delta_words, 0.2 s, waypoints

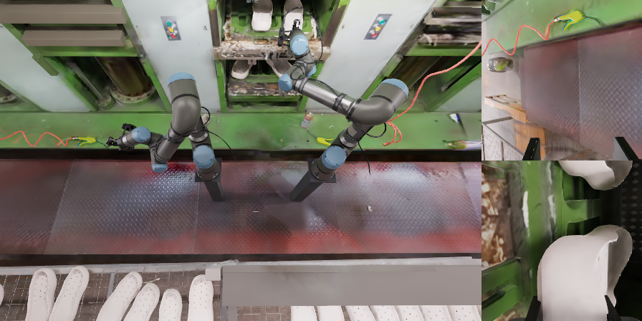R 291 885 1137, 7 44 89, 3 -90 44, 47. L -726 1182 575, -77 63 9, 63 78 -2, 61. Camera 1663, 0 92 38, 100 0 0

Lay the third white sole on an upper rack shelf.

R up 14 tipaway 0 close 39 L right 0 tipaway 0 open 1
